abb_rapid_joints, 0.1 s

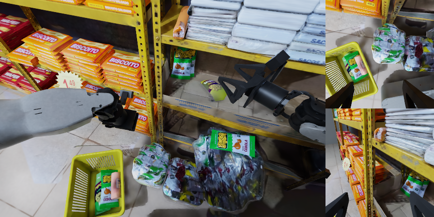R joints -74 -79 91 133 -77 8 -13, 520 -135 878, 74 67 -4, 67 -74 -1, 75. L joints 86 64 -105 -122 137 32 -59, 487 198 652, 27 -7 -96, -20 -98 1, 61. Torso joints -588. Base. Camera 164 59 1187, 60 0 -80, 0 -100 0
T_ROB_R: MoveAbsJ [-74.1,-79.0,90.9,132.8,-77.1,7.8,-12.9], vmax, fine, tool0;
T_ROB_R: g_MoveTo 75.3;
T_ROB_L: MoveAbsJ [85.5,63.5,-105.2,-122.3,136.9,31.9,-59.3], vmax, fine, tool0;
T_ROB_L: g_MoveTo 60.8;
Set_torso [-588.0];
Set_base [0.0,0.0,0.0];

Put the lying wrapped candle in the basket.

T_ROB_R: MoveAbsJ [-73.3,-78.6,91.3,132.1,-75.8,9.0,-12.9], vmax, fine, tool0;
T_ROB_R: g_MoveTo 76.2;
T_ROB_L: MoveAbsJ [91.0,61.5,-107.1,-122.6,138.8,31.8,-59.3], vmax, fine, tool0;
T_ROB_L: g_MoveTo 60.4;
Set_torso [-576.3];
